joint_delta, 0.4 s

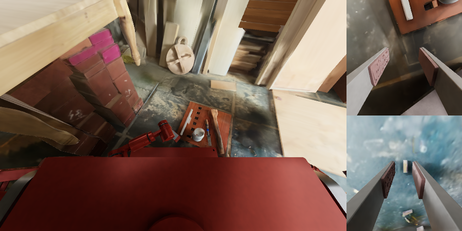R joints 90 -44 -84 -34 57 58 141, 168 -723 20, -1 0 -100, 16 99 0, 26. L joints -101 -112 153 -72 4 86 -22, 398 13 180, 16 -15 -98, -68 -73 0, 45. Torso joints 160. Base. Camera 115 2 928, 53 0 -85, 0 -100 0

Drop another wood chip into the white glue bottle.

R510495498519499492490499 L500500500500500500500501 B500500500
